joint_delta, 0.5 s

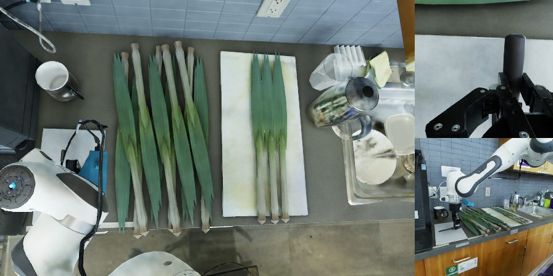R joints 8 33 30 -103 -22 130 -34, 537 367 167, 1 -1 -100, -99 15 -1, 21. Camera 489 141 998, 15 -16 -97, -16 -98 14

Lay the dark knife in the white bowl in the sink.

R409380531396572501411479
